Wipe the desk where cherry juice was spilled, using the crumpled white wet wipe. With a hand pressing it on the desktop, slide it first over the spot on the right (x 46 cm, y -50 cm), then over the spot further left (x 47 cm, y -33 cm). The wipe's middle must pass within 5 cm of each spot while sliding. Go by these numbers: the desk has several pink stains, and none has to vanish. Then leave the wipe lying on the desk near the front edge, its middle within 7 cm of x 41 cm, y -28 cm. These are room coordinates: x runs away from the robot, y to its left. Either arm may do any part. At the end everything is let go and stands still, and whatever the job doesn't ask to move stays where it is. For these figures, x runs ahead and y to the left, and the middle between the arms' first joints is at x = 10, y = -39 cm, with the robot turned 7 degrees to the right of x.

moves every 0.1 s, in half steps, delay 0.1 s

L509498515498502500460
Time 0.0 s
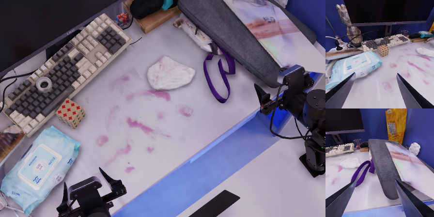C566 R574756382452529583587506548088 L449755313461523589592500540087

L518498529494506498460
L528490548494508500460
L533480560494508500463
L522478544500504500475
L520478547500504500490
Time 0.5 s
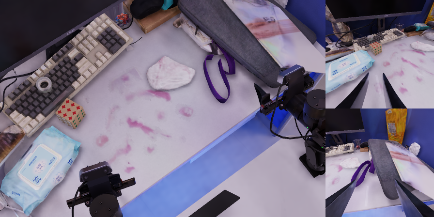C566 R574756382452529583587506548088 L456757322469532590595504531018

L529484556496506498500
L533486560494508498500
L533486560496508498500
L535490563494510496500
L539490567492510497500
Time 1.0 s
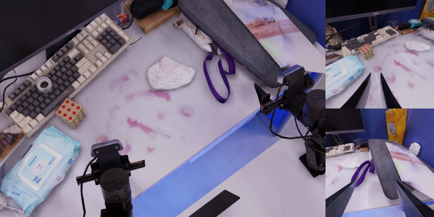C566 R574756382452529583587506548088 L464756335476540588597506523018

L523490542498506498500
L525494542496506498500
L532498554492508499500
L541500567490512497500
L525500540494506496500
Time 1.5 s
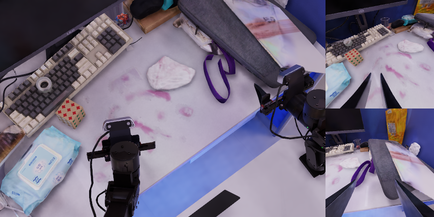C566 R574756382452529583587506548088 L472756349484547587599506515018

L527502540494508496500
L536504551490510497500
L545506565488514497500
L529504538492508499500
L527508538492508499500
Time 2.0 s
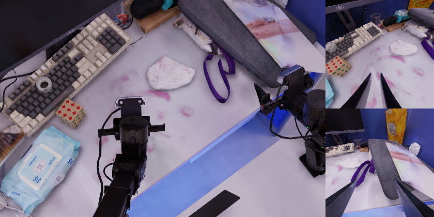C566 R574756382452529583587506548088 L478758359491553584600505508018

L534508549490510499500
L545510563488514497500
L531506538492508499500
L529510536492508499500
L534512549488510499500
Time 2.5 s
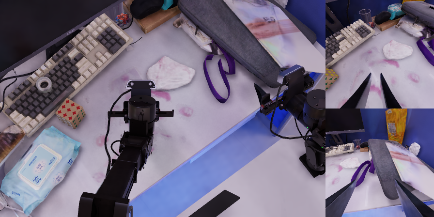C566 R574756382452529583587506548088 L486760372498560580600504500018

L543514561486514497500
L531510536492510499500
L529514534492510499500
L536516547488512499500
L545520561486514499500
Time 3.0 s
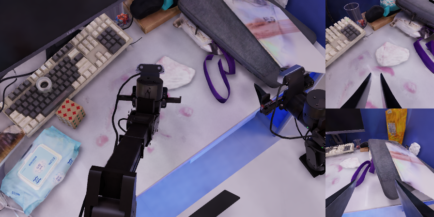C566 R574756382452529583587506548088 L492764383504566575600501493018

L531514534490510499500
L528518530490510499500
L529518540490510499500
L534520543490512499500
L528520530490510499500
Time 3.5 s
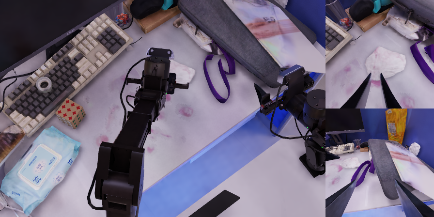C566 R574756382452529583587506548088 L500769394511572568599499485018

L524516524492508501500
L520512519494508500500
L517510515496506500500
L515508511496506500500
L513506511
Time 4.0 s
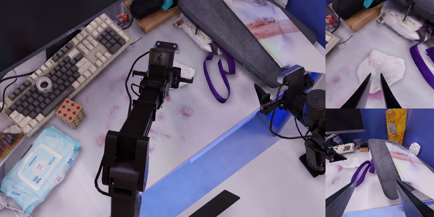C566 R574756382452529583587506548088 L503773398514575565598498481018

L513506509498504500500
L513504507498504498500
L513502507
L511502507498504500500
L508502503
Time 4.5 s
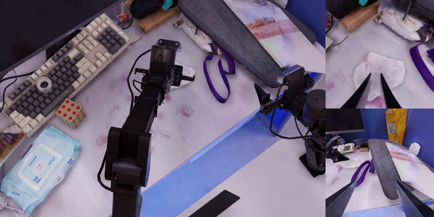C566 R574756382452529583587506548088 L504775400515576563598497480018

L506500500
L506496500
L506496500
L506496500
L506496498
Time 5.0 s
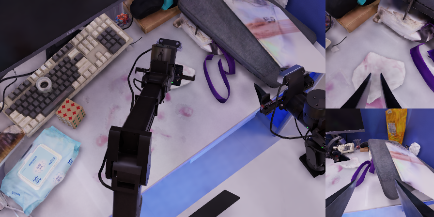C566 R574756382452529583587506548088 L504775400515576563598497479018

L506496500
L502498500
hold
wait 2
L503506508
L507512513
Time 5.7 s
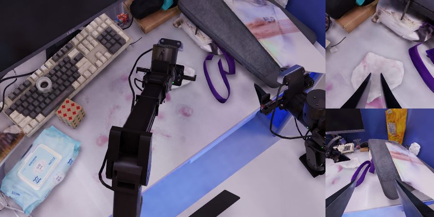C566 R574756382452529583587506548088 L505775401516576563598497479018

L510524519
L514530521
L509536517
L507536515
L502538506
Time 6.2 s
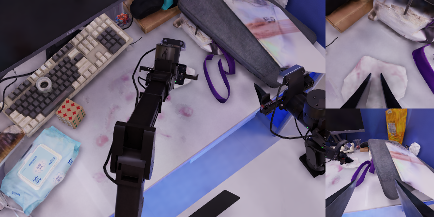C566 R574756382452529583587506548088 L508780405516576563597497478017

L500550494
L499556482492498501500
L500560474488498501500
L503562458482496503500
L505564441478496504500
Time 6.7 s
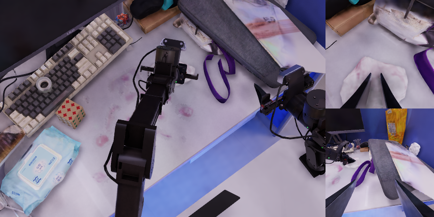C566 R574756382452529583587506548088 L508781406517572568598498479017

L511566417470496506500
L518568396460498505500
L522568378454498506500
L522568370454498506500
L514566393458500505500
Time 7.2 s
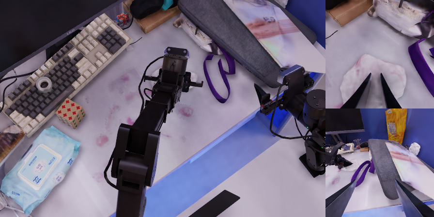C566 R574756382452529583587506548088 L511781394511576564599498485017

L492566394458500505500
L473566384456498505500
L476564398460500505500
L455564409460498507500
L431564411458496507500
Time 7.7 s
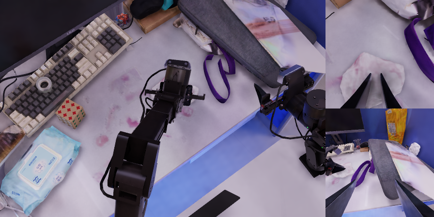C566 R574756382452529583587506548088 L509781384513581557599494485017

L435564417459496509500
L421562420461492513500
L405562417461490515500
L411562421461490515500
L405562421461488517500
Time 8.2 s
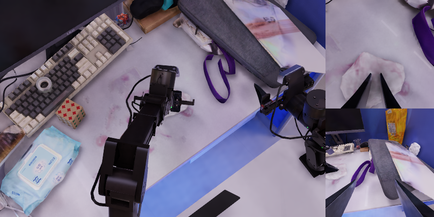C566 R574756382452529583587506548088 L501781378516584551598490486016

L395562416461488519500
L403560421463488519500
L401560420463486519500
L393560414463486519500
L401560420463486519500
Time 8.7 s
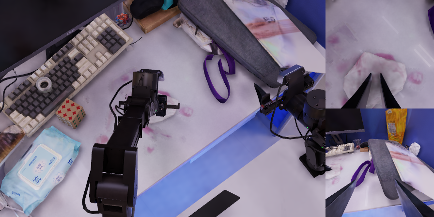C566 R574756382452529583587506548088 L490781374515587548599489488016

L399560418463486519500
L393560412463486519500
L401558416463484519500
L408558401463484519500
L411558387463484519500
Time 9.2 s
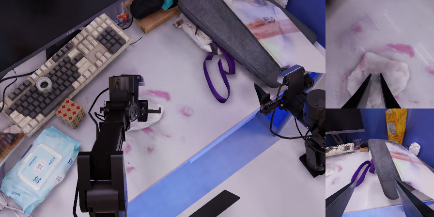C566 R574756382452529583587506548088 L479781369514588545599489491016

L421556396463486519500
L451556388463486517500
L469558368463486515500
L474554380463488513500
L489554387464490507500
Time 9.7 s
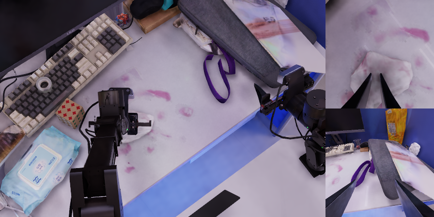C566 R574756382452529583587506548088 L471781357507589545600494497016

L496554380464490505500
L500554380464490505500
L503554391464494505500
L503534407468494503500
L499516416472492502500
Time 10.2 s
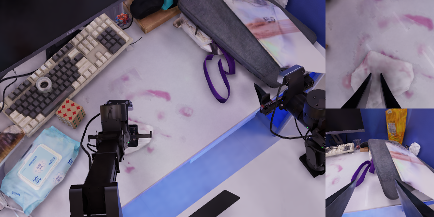C566 R574756382452529583587506548088 L471781349503589545600496502016

L496494422480488502500
L491470443492486503500
L482438455510482503540
L473416464522480504540
L460426447523480506540
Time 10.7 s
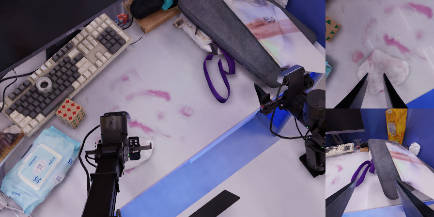C566 R574756382452529583587506548088 L469770336498589546599497511050

L451440436523478506537
L455466441516482505525
L467482459510488501510
L476496470506492502500
L484498475504494500500
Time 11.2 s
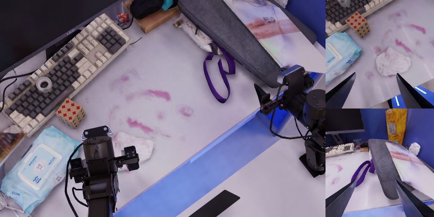C566 R574756382452529583587506548088 L460761325488581558597497524087

L486498479504496502500
L491500487
L493502489
L491504487500498500500
L491504485502496500500
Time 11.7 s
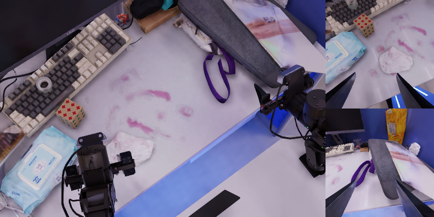C566 R574756382452529583587506548088 L458760322487579560597497525087

L491504485
L491504489502496500500
L493504493
L498504496
hold
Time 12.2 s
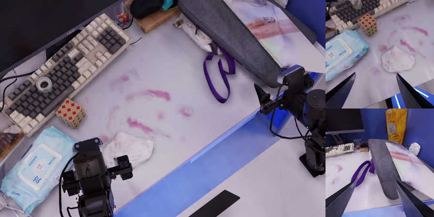C566 R574756382452529583587506548088 L457760321486578561596497527087

L498504498
L500504498
L498504498
hold
hold
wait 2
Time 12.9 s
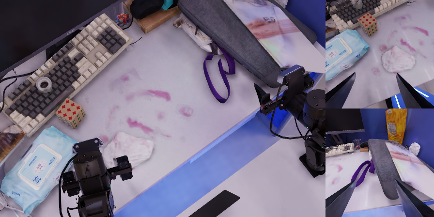C566 R574756382452529583587506548088 L457760320485578561596497527087

hold
hold
hold
hold
hold
